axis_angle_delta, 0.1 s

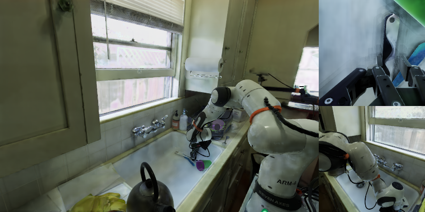R 511 -391 -149, 0 -3 -100, -12 99 -3, 32. Camera 13 621 609, 64 -72 -28, -74 -67 3

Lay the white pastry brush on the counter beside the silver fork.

position: -0.4 -0.2 -1.2; rotation: -0.97 -0.22 0.00 1.1; gripper: 3.3
